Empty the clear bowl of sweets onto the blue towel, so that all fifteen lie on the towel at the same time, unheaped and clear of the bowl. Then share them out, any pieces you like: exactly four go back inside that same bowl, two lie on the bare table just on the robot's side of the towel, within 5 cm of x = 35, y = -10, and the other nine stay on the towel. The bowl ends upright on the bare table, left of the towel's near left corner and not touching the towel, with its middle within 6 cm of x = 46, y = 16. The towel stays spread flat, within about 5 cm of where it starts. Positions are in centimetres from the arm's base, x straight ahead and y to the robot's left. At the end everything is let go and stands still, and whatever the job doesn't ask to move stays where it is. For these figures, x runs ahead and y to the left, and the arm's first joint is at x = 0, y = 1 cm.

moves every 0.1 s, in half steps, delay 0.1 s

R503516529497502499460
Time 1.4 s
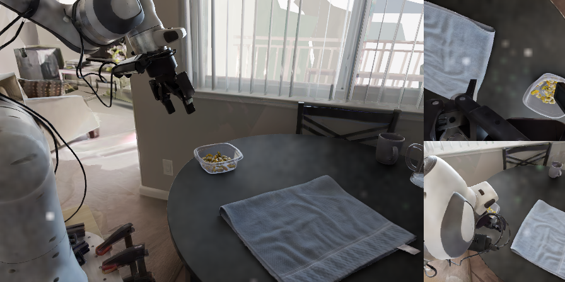C524 R483562425537593501436525573089e388473333

R504532561497506497460
R509556608493510494461
R518572647493514492471
R524586673492516495481
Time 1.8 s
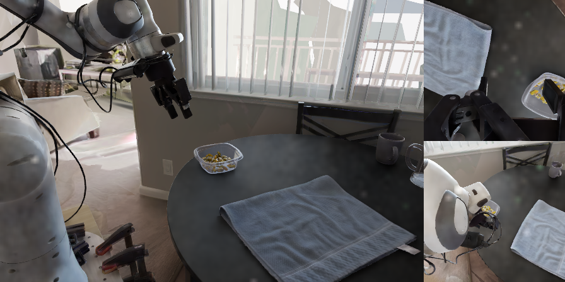C524 R482569436543590495441532574053e397469345

R526594689493518498490
R527598699496518501500
R526598700497520503500
R526598700498522505500
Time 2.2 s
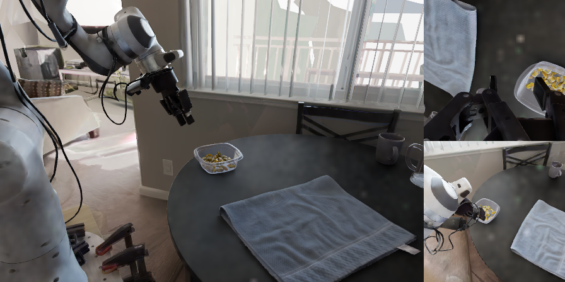C524 R484580461549586488448540576048e423469367

R524604701496524506500
R520616698494526507500
R516624693491526504500
R519622690489524500500
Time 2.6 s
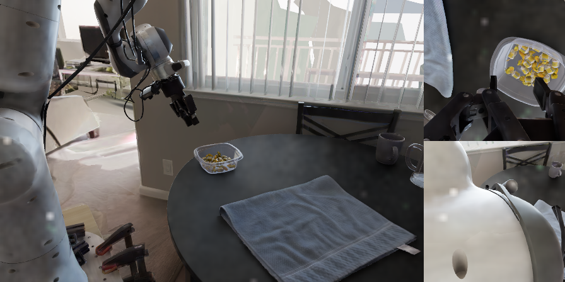C524 R486591484548586483454541579048e447481386

R521614687488524496500
R519592662490522495500
R521572638492520495500
R521542593494514496500
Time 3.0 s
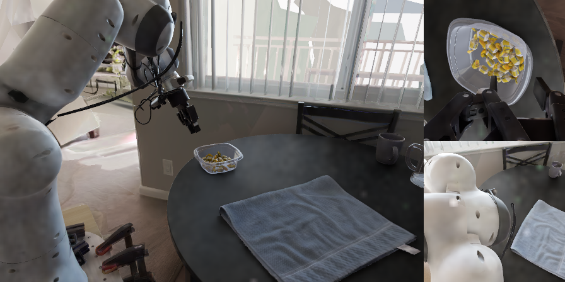C524 R486607506548584475461546580048e454504408

R519520555497510497500
R519502527
R518490514
R516486509
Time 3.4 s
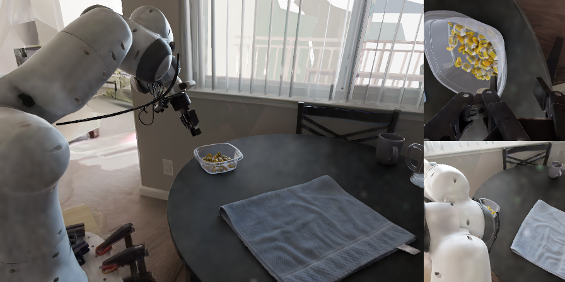C524 R488611513547584473466546582048e452516416

R511488506
R506492504
hold
hold
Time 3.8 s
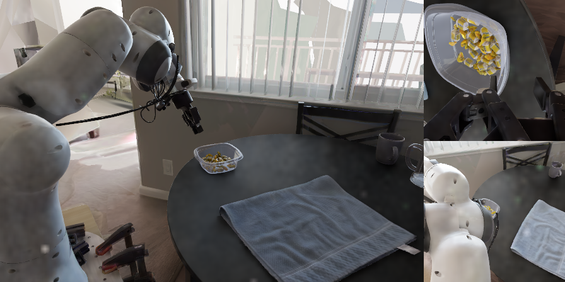C524 R489609513548583472466547581048e451517417

hold
hold
hold
hold
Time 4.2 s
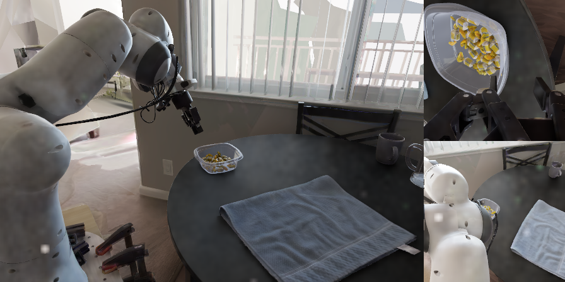C524 R489609513548583472466548581048e451518417

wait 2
R524532491
R549564481
R560584477501502502500
R558592478
R548586479
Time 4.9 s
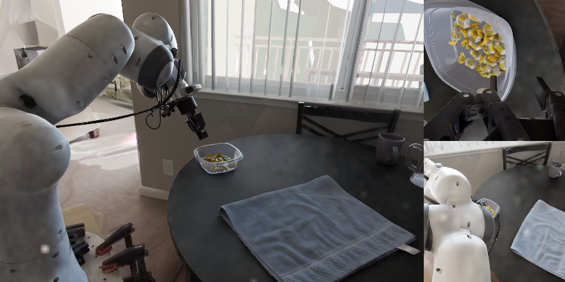C524 R497618510548582469467549581048e453521418

R537574484
R524558489
R515544490
R507528495
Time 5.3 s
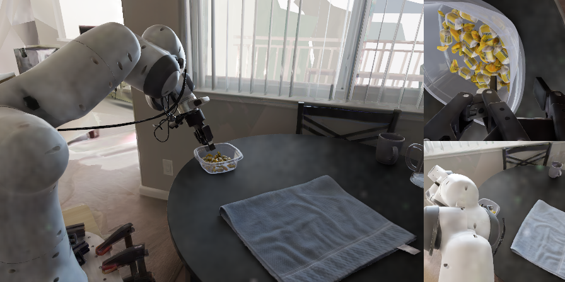C524 R502627507548582469467549581048e456525418

R501516497
R497508499
R497506499
R497506499
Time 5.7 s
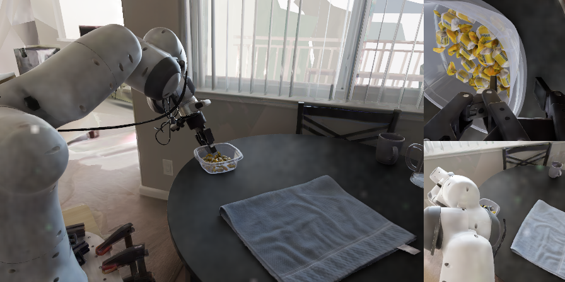C524 R503629507548582470467549581048e457526417

R497506499
R497504497
R499500496
R497500497
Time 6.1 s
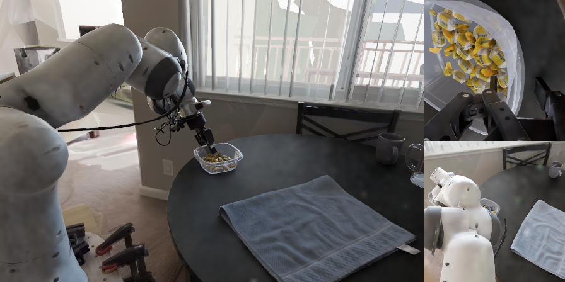C524 R503630508547583471466547581048e457525417

R497500497
R497500497
R497500497
hold
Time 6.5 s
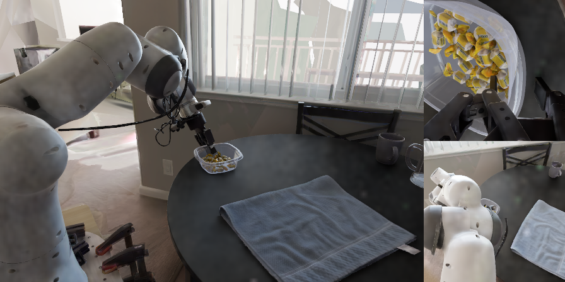C524 R503630507547583471466547581048e458525417

hold
hold
hold
R498500501500500500460
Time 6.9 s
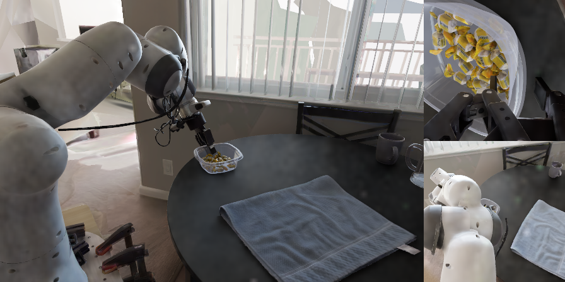C524 R503630507547583471466547581048e458525417

R498500501500500500460
R500500500500500500460
R501498502500500500464
R503496501500500500474
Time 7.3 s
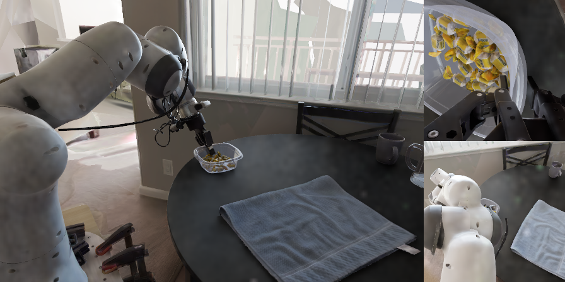C524 R502630507547583471466547581017e458525417

R501496502500500500483
R501496502500500500485
R501496502500500500485
R503476501500500500485
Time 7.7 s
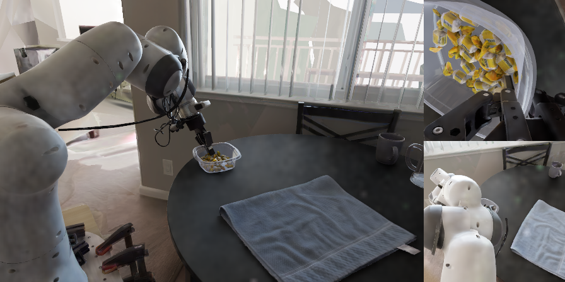C524 R502630507547583471466547581015e458524416

R503456501
R518416485504502500490
R529382463510504503490
R555390421518508508490
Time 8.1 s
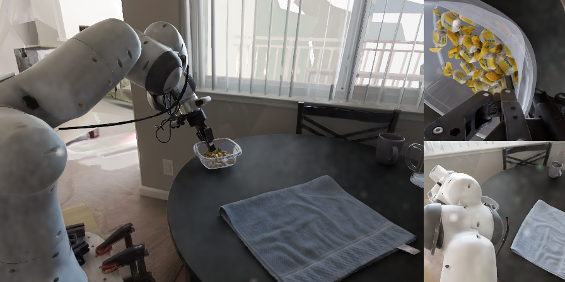C524 R506619507547584475467543584015e461516411

R576410387528510513490
R592436360535512514490
R593456342538512515490
R588462338540514515490
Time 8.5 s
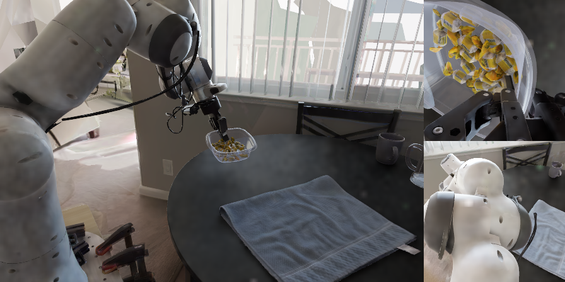C524 R523609492540591489470524592015e467499394

R579460343540514515490
R574456352539514513490
R574450358539514513490
R577448365539512513490
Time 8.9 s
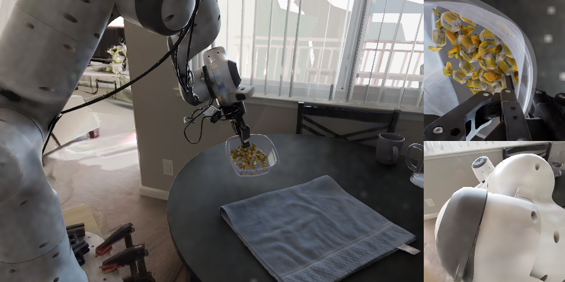C524 R538604470533594506477502597015e470487374

R583446370539510513490
R568454349543508511490
R552462328549506509490
R534472326548504507490
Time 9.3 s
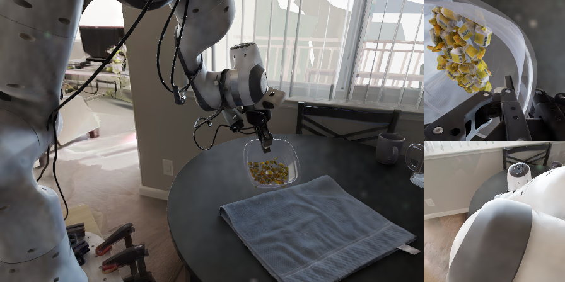C524 R549599451528593524483480597015e468481358

R517480367535502502490
R514482381533502502490
R507482429526500501490
R514478424535500502490
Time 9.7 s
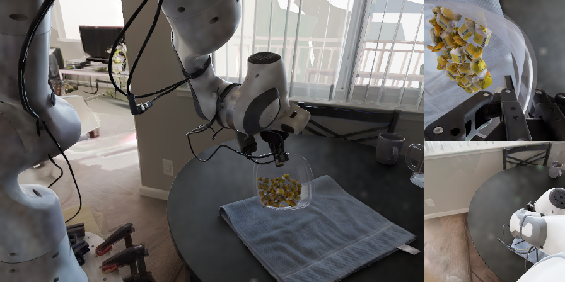C524 R551598426526589538487464592015e466479336

R524478412546500502490
R531470402557500504490
R537460402565500503490
R540450420570500503490
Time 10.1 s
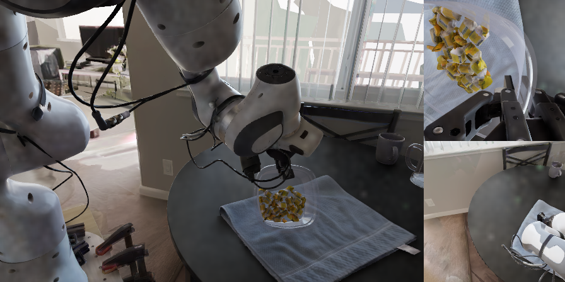C524 R551598410524583550491450586015e464486316

R538444436569498501490
R536444454567496502490
R536446465565496501490
R544450487556482483490
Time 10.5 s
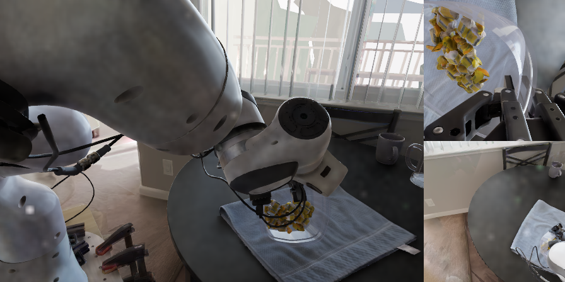C524 R553594399522568570493429570015e460504289

R555456504546468463490
R561464526547500505490
R564472538552534557490
R561482543536512521490
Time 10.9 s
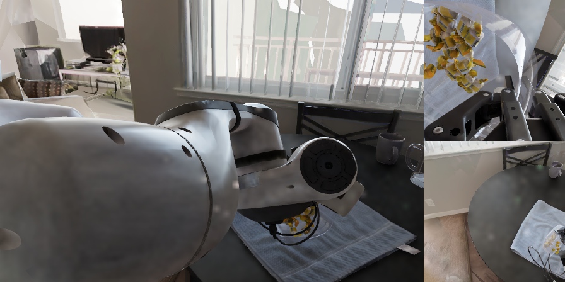C524 R558589400520549585496414551015e459524278

R560492545513478461490
R562496545516494492490
R565500541529524549490
R564506538523508515490
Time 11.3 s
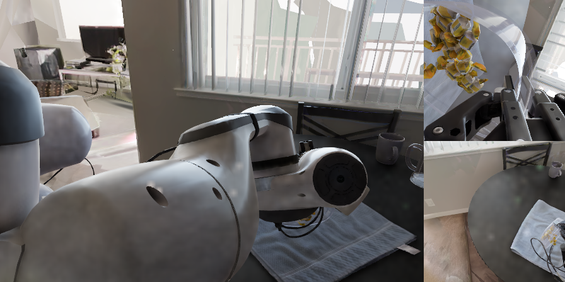C524 R563587407519542589498410544015e464531279

R564506538507480457490
R564506538515496490490
R562510538530522551490
R560512539522508517490e549552533
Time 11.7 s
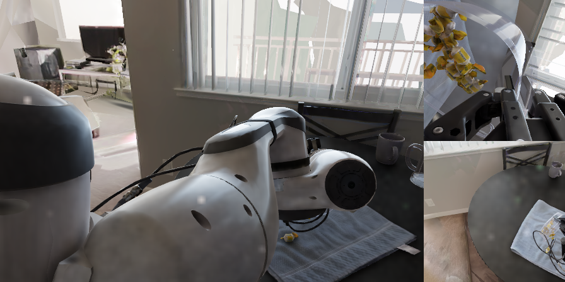C524 R567587412519537591496408538015e469536282

R559512542504484455490e547568533
R561510543510498488490
R561510543524520551490
R562510545517508517490
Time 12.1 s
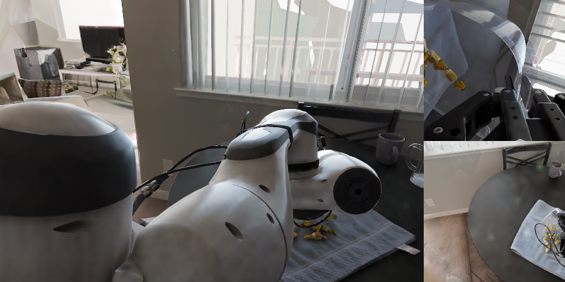C524 R572587419518532593497406533015e475541286

R564510544504488454490
R564510544510500488490e548538548
R561514543524518551490e548514552
R560516543517508517490
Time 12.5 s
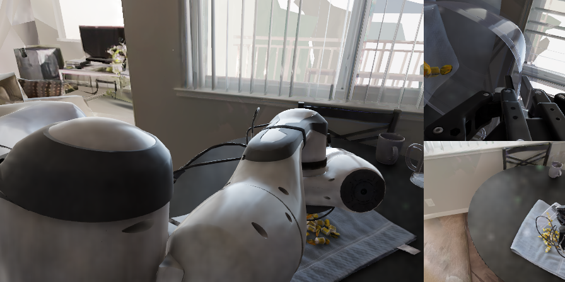C524 R577587425518527595498404528015e480545291

R561516543501490452490
R561516543508500488490
R560518543523516553490e544514558
R558522544522512541490e542518559
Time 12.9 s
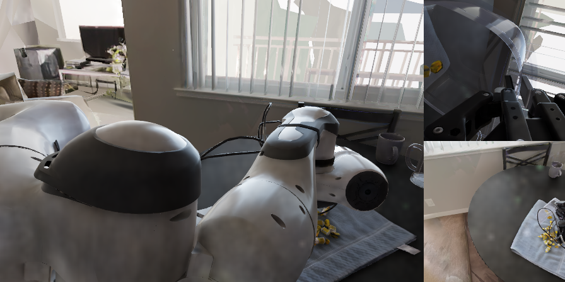C524 R582586432518523596498403524015e485547297

R558518544510502498490
R548518531504498481490
R537516518503498486490
R527518504504500494490
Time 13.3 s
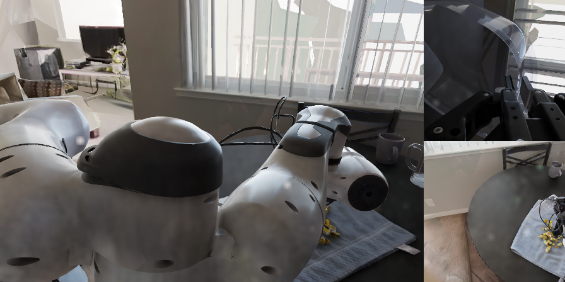C524 R587587438519520596499402521015e489548302

R523518498
R518516497
R516516498
R513514501
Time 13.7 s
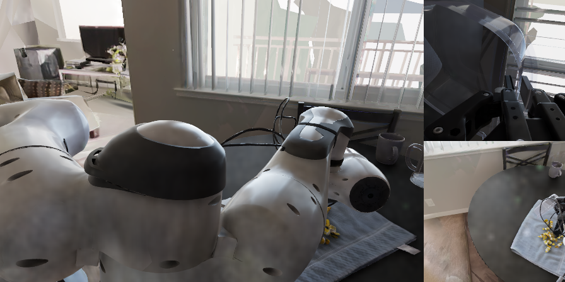C524 R588588437519519596498402520015e490550303

R510512503
R506506504
R503502503
hold
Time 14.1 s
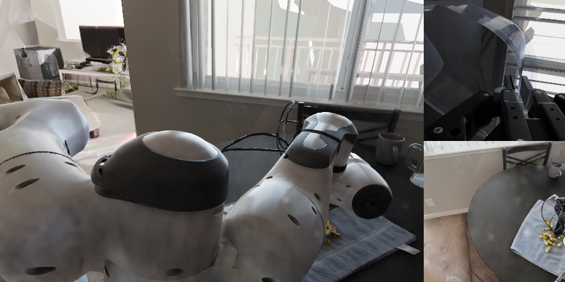C524 R589589437519518597498402518015e490552304

hold
R497498499
R497498497
R497498497
R497498497
hold
R497500497
R497500497
R483480513489494498490
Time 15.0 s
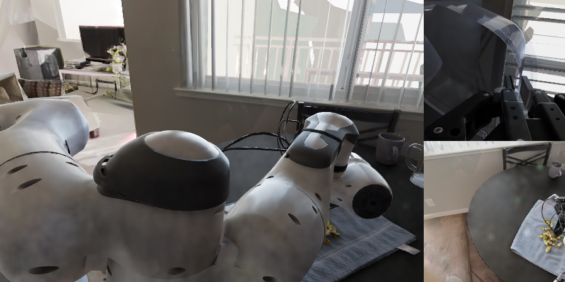C524 R590589438519517597498402518015e490551304

R472458528479490495490
R446448542462486491490
R423446551447482490490
R401472544437484488490
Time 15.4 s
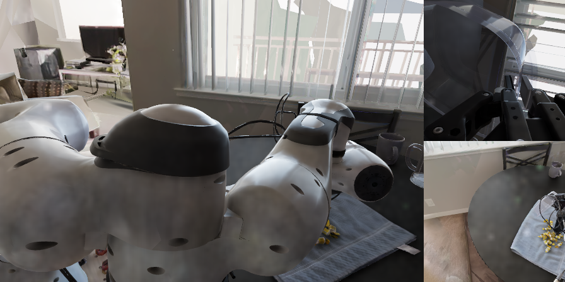C524 R582580444512528595490405529015e490536307

R390500527430486484490
R386526510426488479490
R384538500425490477490e437286586
R385540495427492477490e422294605
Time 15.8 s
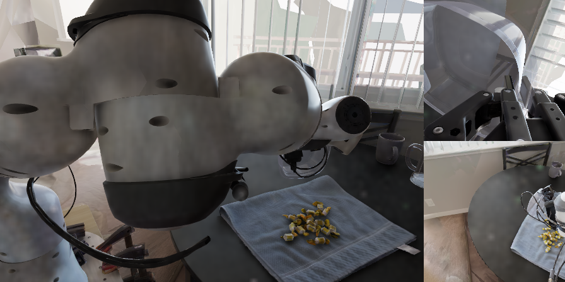C524 R566579450506551586479416551015e487514314

R387536496426492475490
R390534497427494472490
R390532499428496470490
R391536501429498465490
